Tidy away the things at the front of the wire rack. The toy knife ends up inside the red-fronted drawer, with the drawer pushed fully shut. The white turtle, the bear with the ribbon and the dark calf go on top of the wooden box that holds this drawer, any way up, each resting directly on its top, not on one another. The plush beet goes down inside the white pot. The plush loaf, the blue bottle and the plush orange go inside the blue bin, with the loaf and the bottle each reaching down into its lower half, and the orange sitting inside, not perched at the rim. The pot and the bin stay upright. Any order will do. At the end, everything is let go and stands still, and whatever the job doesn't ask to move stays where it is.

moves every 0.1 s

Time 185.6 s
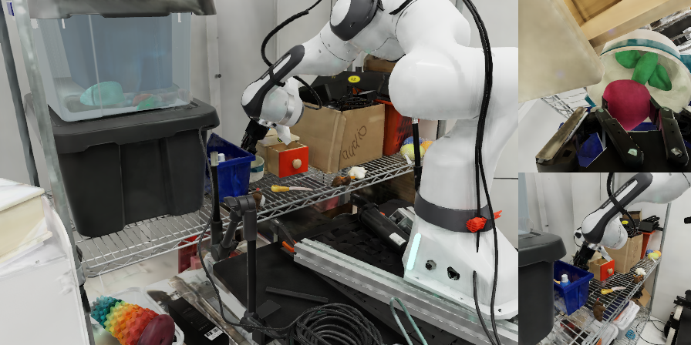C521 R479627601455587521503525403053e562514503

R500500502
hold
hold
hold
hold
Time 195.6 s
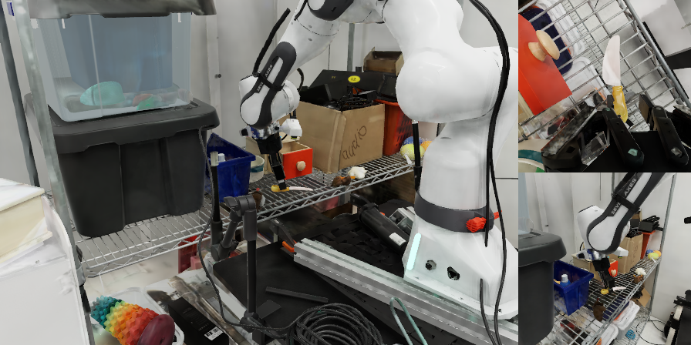C521 R515636568527596498503497400040e548498493

R501508507503499502500
R501508507503499502500
R501506507503499501500
R501505507503499501500
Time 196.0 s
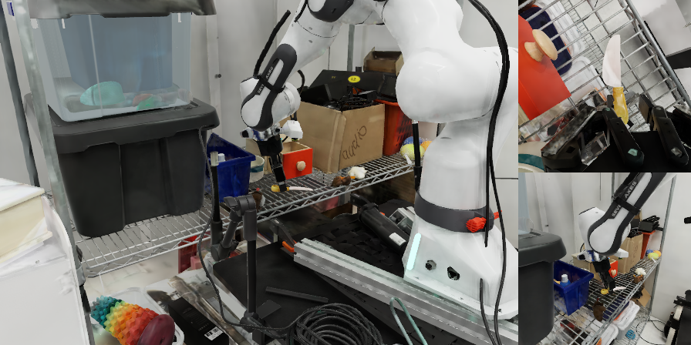C521 R515637568527596498504497400040e548498493

R501504507503499501500
R500503507503499501500
R500503507503499501500
R500503507503499501500
R500503505
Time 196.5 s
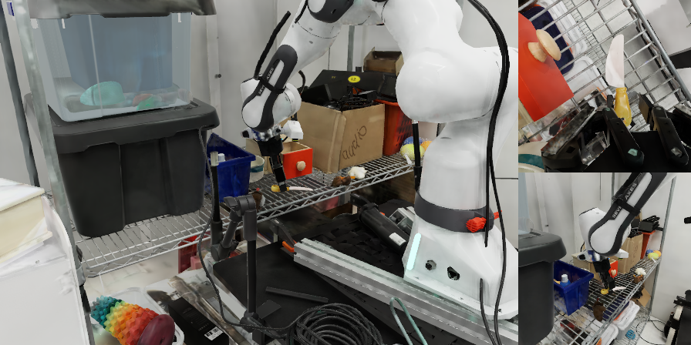C521 R515638570526596499504498400040e548499493

R500502503
hold
hold
hold
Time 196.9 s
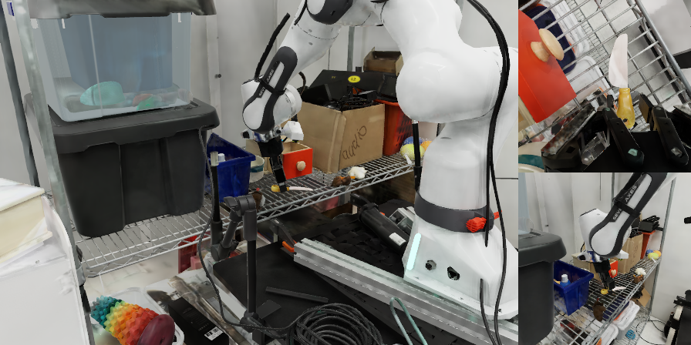C521 R515639570526597501504500400040e548499493

hold
hold
hold
hold
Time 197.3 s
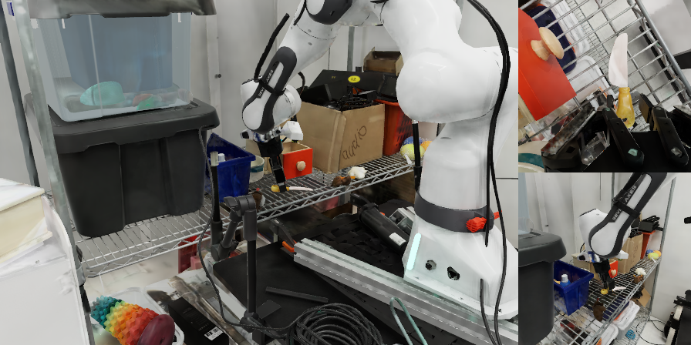C521 R515639570526596501505500400040e548499493

hold
hold
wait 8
R500499499499500501460
R500499499499500501460
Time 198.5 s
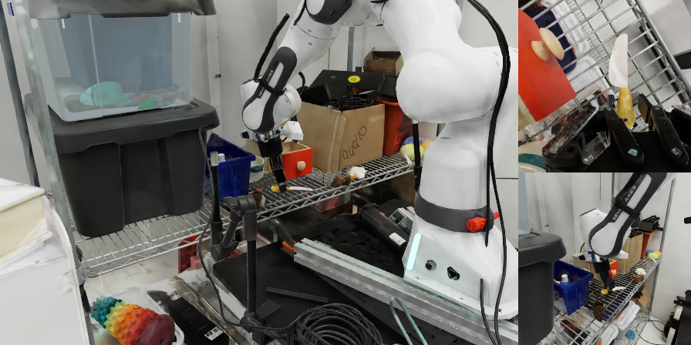C521 R515639570526596501505500400032e548499493

R500499499499500501463
R500499499499500501473
R500499499499500501479
R500499498499500501479
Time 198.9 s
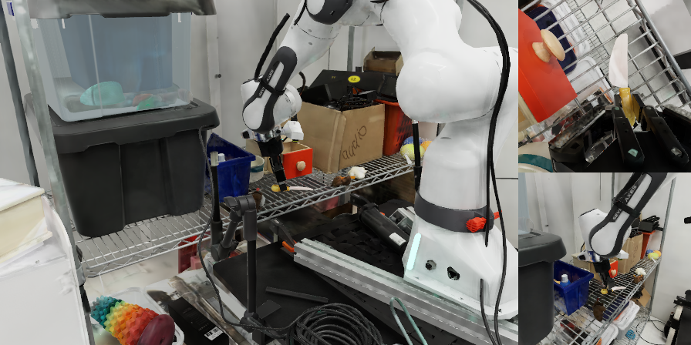C521 R515638571526596501504500400021e548499493

R499499498499500501479
R499500497
R499500497
R500500498
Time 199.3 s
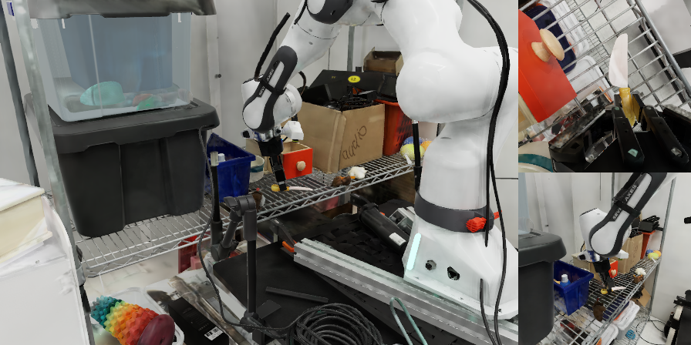C521 R515638571526597501504499400021e548499493

hold
hold
hold
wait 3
R499486500500498500490
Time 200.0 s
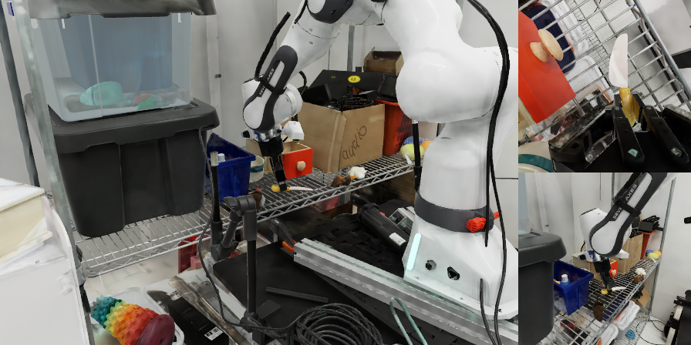C521 R515638570526597500505499400021e549498493

R499472500499495500490
R503459498497489501490
R508451494494483501490
R516450490492479502490
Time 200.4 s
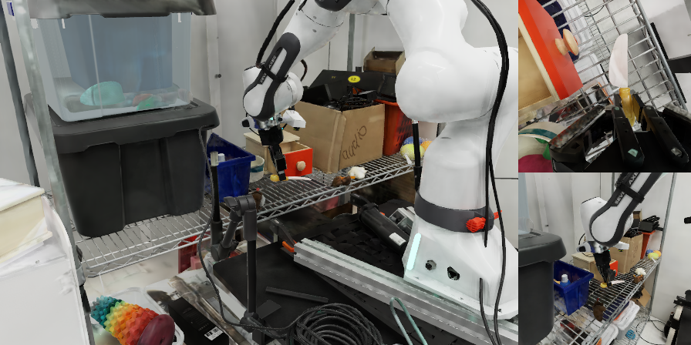C521 R515628571523597501517497402021e552492491

R522451488491477503490
R525454489491476503490
R525455490492476504490
R523456496492476505490
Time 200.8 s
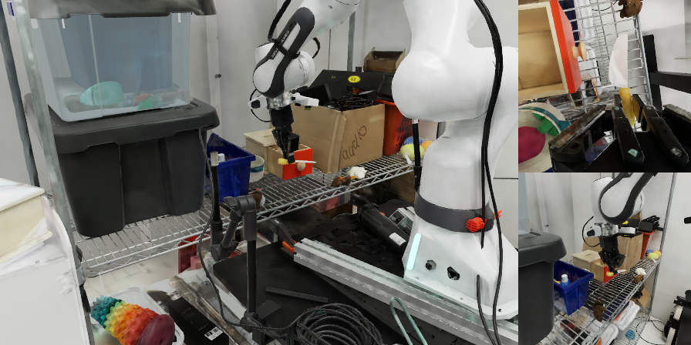C521 R521614570518598499541492409021e560482487

R520456500492476505490
R516458508492476505490
R513460514493476506490
R508464522493475507490
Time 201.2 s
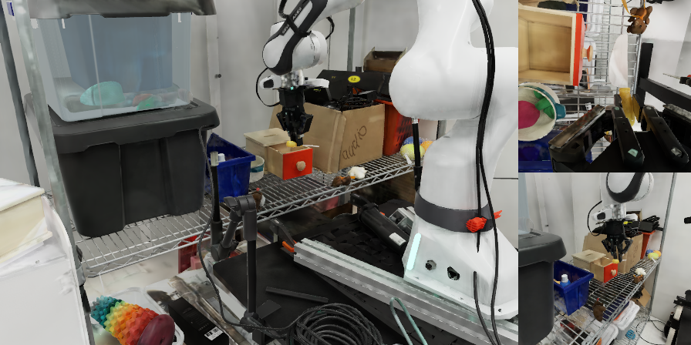C521 R526601573512599496564489424021e567476484

R504467530493476507490
R499473538494476508490
R494479543494476508490
R492491535495484507490
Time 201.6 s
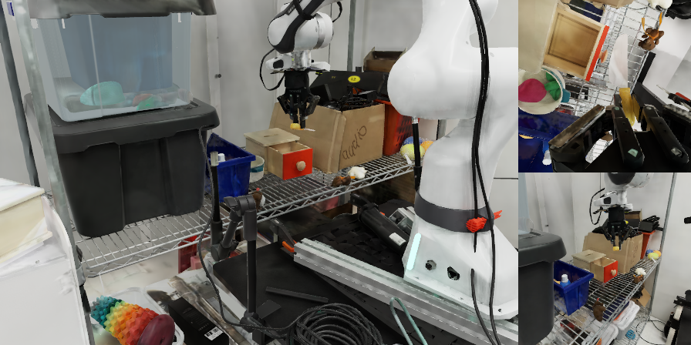C521 R527590581506600495582492443021e571476486

R490502536495485507490
R489509535495486507490
R489511535495487506490
R491510529496491505490
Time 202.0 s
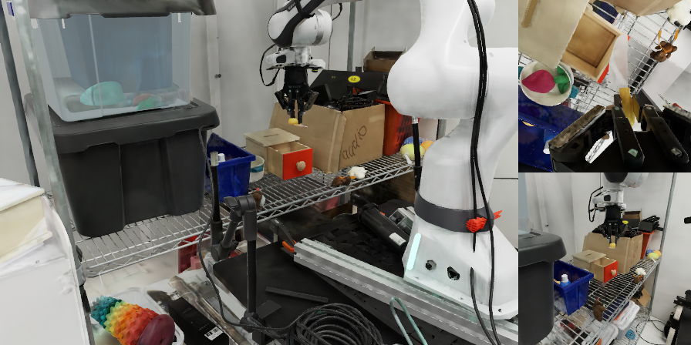C521 R525590588502600493590495456021e572482490

R492513525496493505490
R493515520496493505490
R494516518496494504490
R495516516497495504490
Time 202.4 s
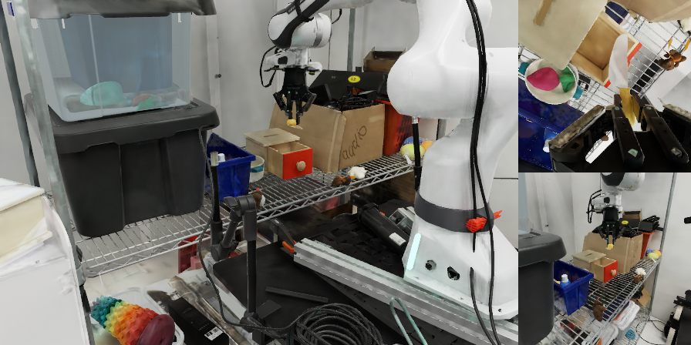C521 R524592592499600491593498464021e572487494

R495515515497495503490
R495515514497495503490
R496514514497496503490
R496513513497497503490
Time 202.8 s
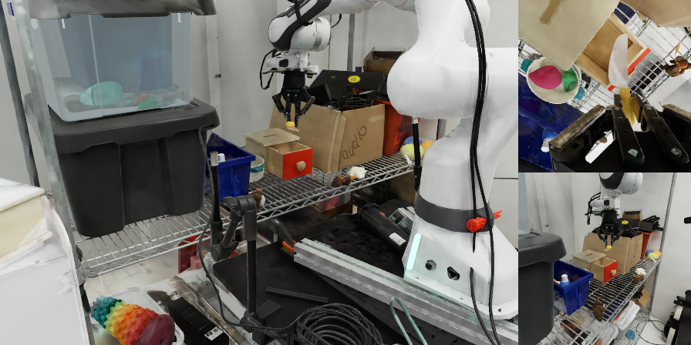C521 R523594594497599490595500469021e572491496

R498511511497498502490
R498509509
R499508507
R499507506
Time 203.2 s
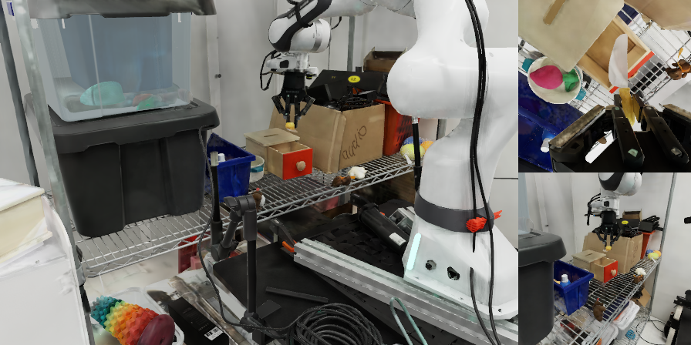C521 R522595595496599490596501471021e572493497

R499507505
R499507505
R499506507
R499502508
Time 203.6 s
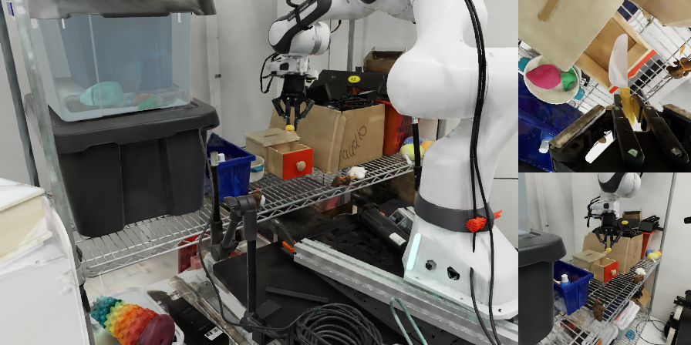C521 R522598595496599487596500471021e572495499

R499498508
R499495506
R499495503
R499497500
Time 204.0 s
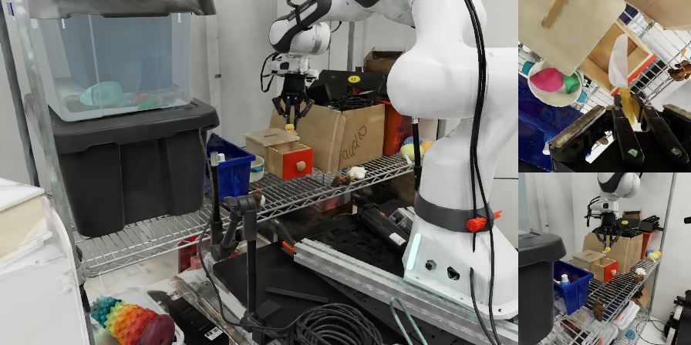C521 R522597597495599487595501470021e572497499

hold
R501501498
R502501498
R503501499
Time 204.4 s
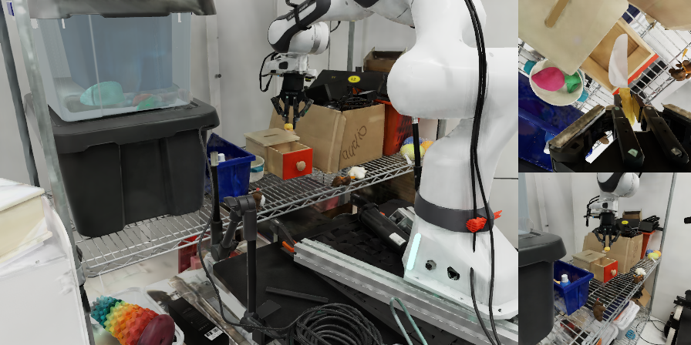C521 R521597597495599488596501471021e571497499

R503501499
R503501499
R503501499
R503500499
R502500498
hold
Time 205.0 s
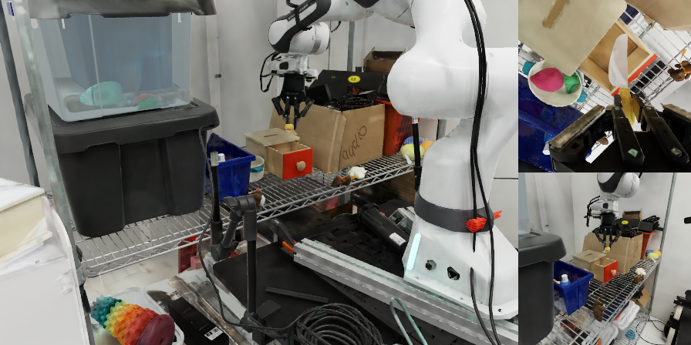C521 R522597597495599487596501471021e571497499

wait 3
R500498500
R500498500
R498512504501501500490
R496527509
R494541512
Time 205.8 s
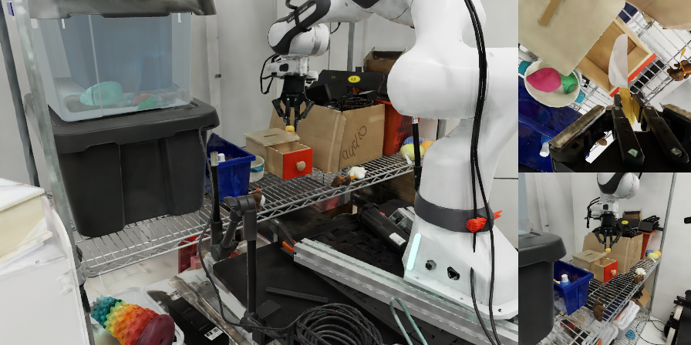C521 R523600596496599487596500471021e571498500

R491552517
R491543518
R491541520503502501490
R492537521503501501490
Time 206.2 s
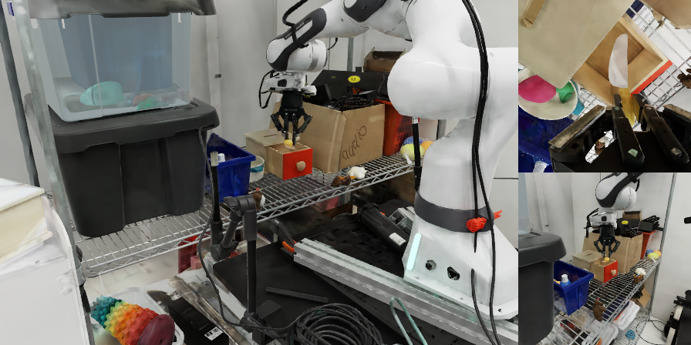C521 R521611597496599486596499470021e569504502

R493534520503501501490
R494527519503501501490
R495525517503501501490
R496523516503501501490
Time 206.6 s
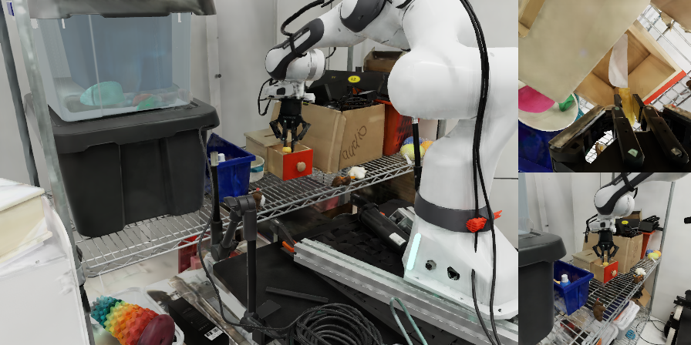C521 R520617598496599486595500470021e568509503

R496523514
R497525513
R497526512
R498525511
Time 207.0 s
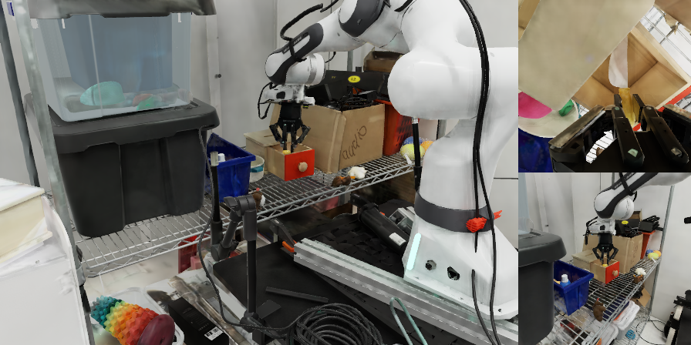C521 R520620599496599487595500470021e568512504

R497523511
R497521511
R497516511
R497513511
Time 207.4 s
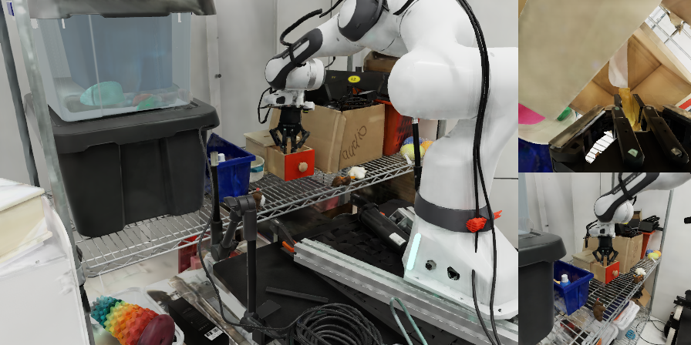C521 R520624599496599487595500469021e567514504

R497510511
R497509512
R497509511
R497508511
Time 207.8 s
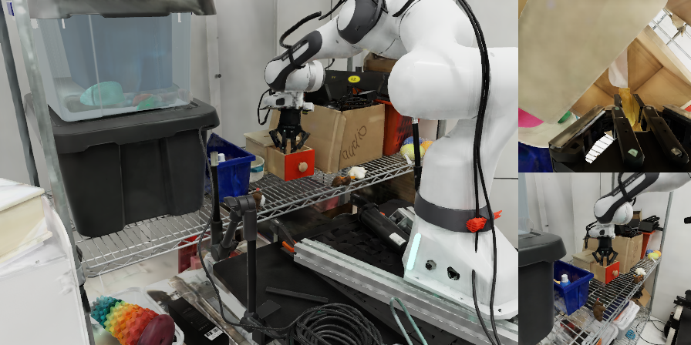C521 R520625599496599487595500470021e567516505

R498506509
R499502507
R499498504
R499497502
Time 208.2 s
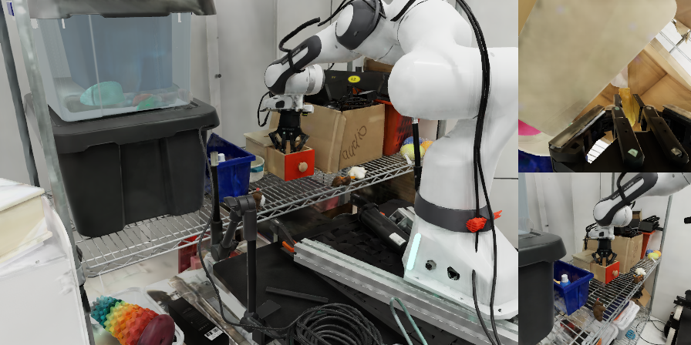C521 R520627602496599489595501469021e566518505

R499496500
R499498498
R499499497
R500499497
R500500497
R501500497
R501500497
R501500497
R501500497
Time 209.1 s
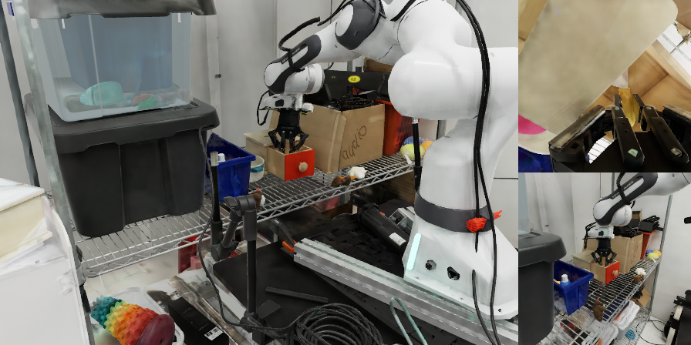C521 R519626602495599489595501469021e566518505

R501500497
R501500497
R502500497
R502499497
R502499498
R502498499
R501498499
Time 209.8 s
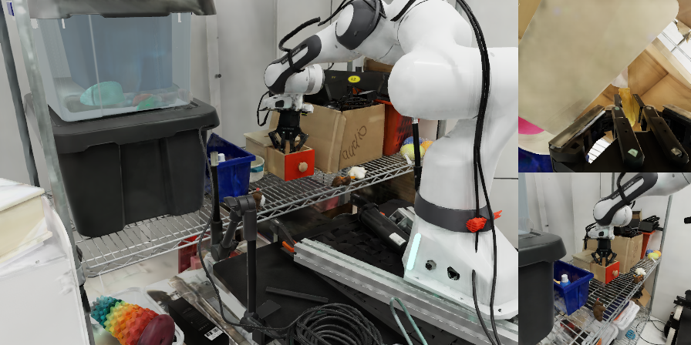C521 R519627602495599489595501469021e566518505

R501498499500500500514
R501498499500500500512
R501498499500500499512
R500498499500500499505
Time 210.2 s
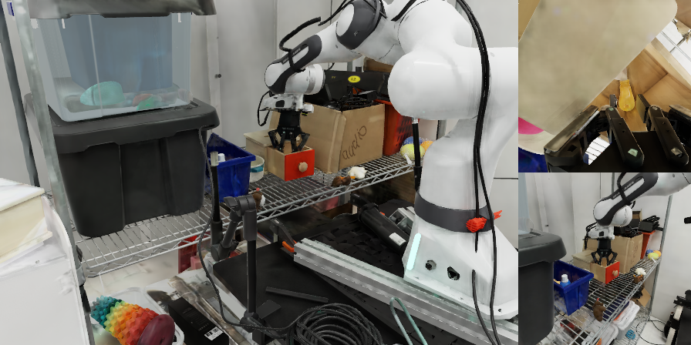C521 R519627602495599489595501469033e567518505

R500497499
R500498499
R500498499
hold
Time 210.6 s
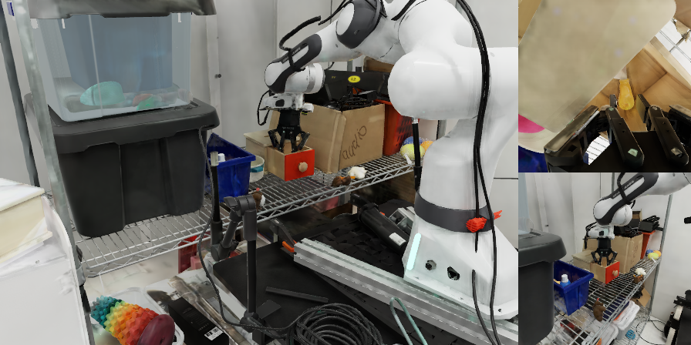C521 R519626601495599489595501469033e567518505

hold
hold
hold
hold
R501492501500500500468
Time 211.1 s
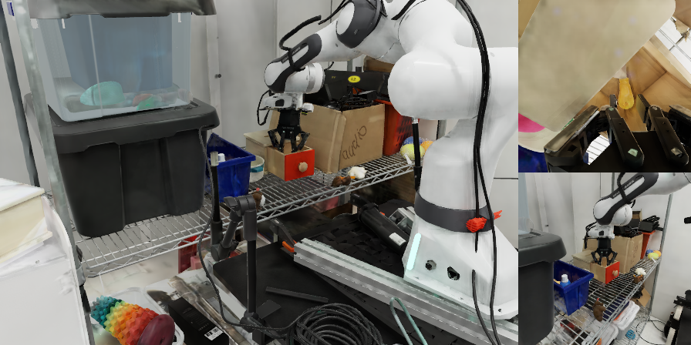C521 R519626601495599488595501469031e567517505

R501483501499500500468
R500475501499500500471
R500471502499500500480
R500466499500502501490
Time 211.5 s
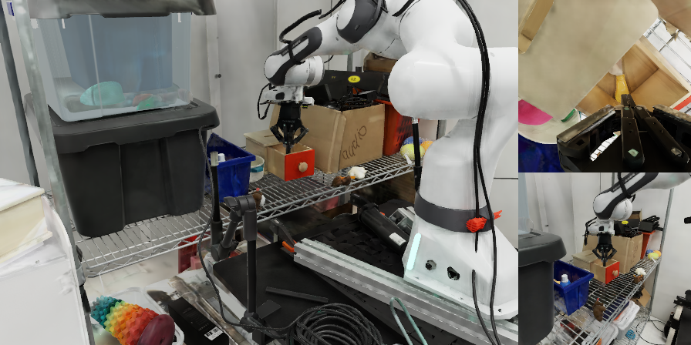C521 R520619602497599488595499469001e567514504

R500464496500505501500
R500468493501512501500
R501471490502518502500
R504479487503523503500
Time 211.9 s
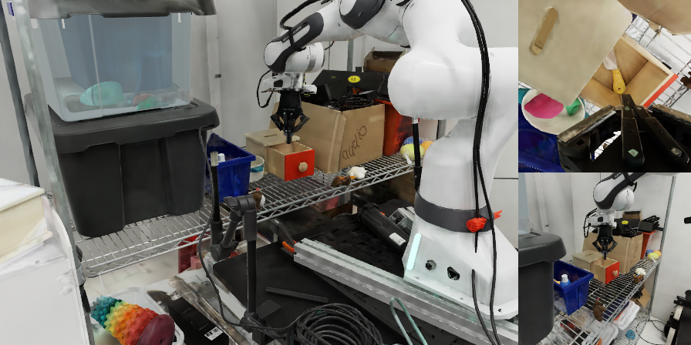C521 R521610601498600490591498459000e568506502

R506486485504525503500
R510493482504526503500
R513498481504526503500
R514500480505527504500
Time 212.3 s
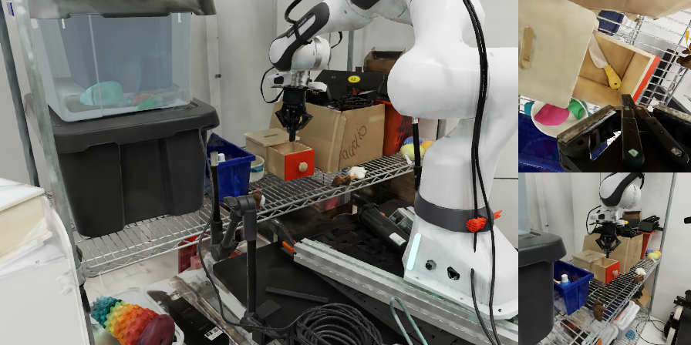C521 R524608597496600494578500437000e571496499

R514501481505527504500
R514501481505527504500
R513500481505527505500
R512501482505527505500
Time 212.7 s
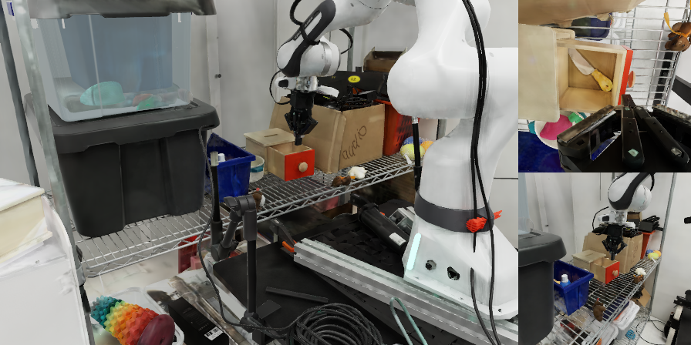C521 R528609591494600499558503419000e573488494

R512502483506527505500
R512504485506527505500
R511505486506527506500
R510507488505527506500
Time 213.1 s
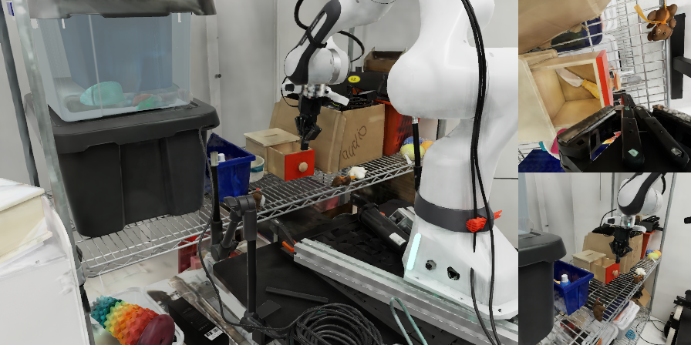C521 R532612585491600505534507406000e574482491

R509508489505527506500
R507509492505526506500
R505510493506526506500
R503512496506526506500
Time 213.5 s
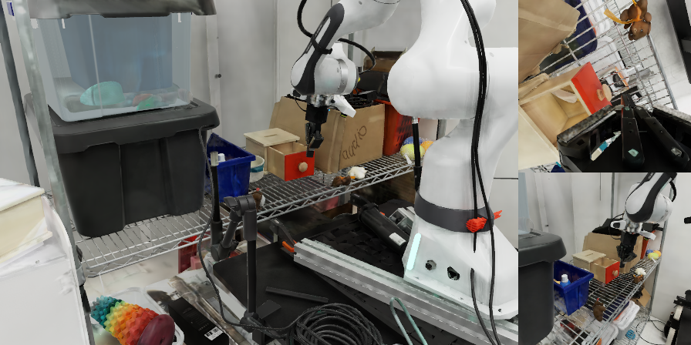C521 R536616581489599509508510401000e574480489

R502513497506526506500
R501515500505526506500
R500516502505526507500
R498517506505526507500
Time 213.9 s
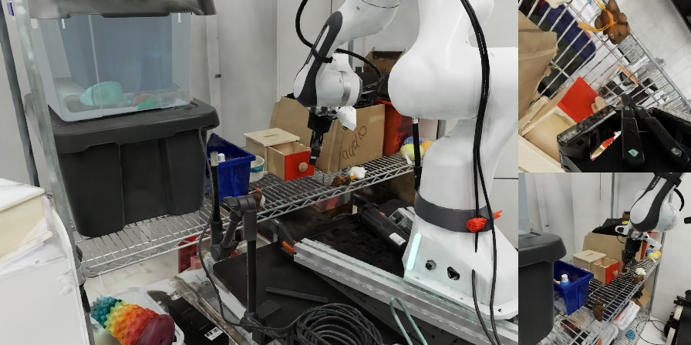C521 R538621578487598515481512402000e572480489

R497520509505526507500
R494522513505526508500
R492524517505526508500
R488519526505519506500
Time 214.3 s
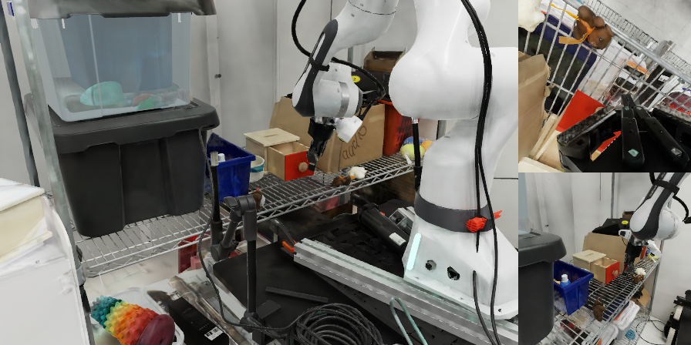C521 R537626577485597520457511411000e570482490

R485513534504511503500
R480508542504506502500
R477505548504503501500
R476506549503502501500
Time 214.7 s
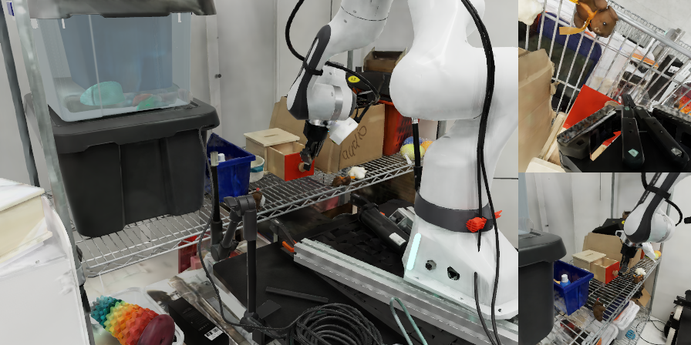C521 R533627584485596523451513414000e567486492

R475508550
R475508550
R474509551
R480509542
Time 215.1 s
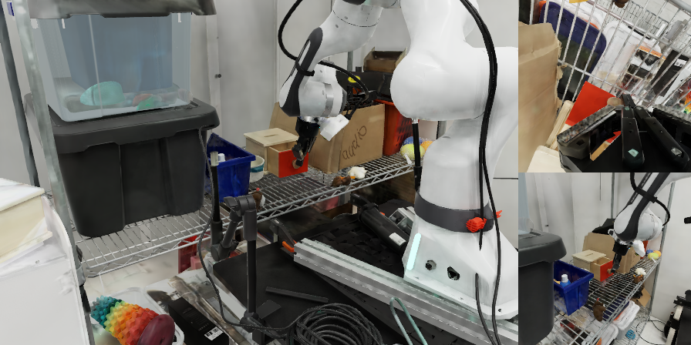C521 R528627593485596523450513414000e564491495

R481509540
R482509538
R483508536
R485508531
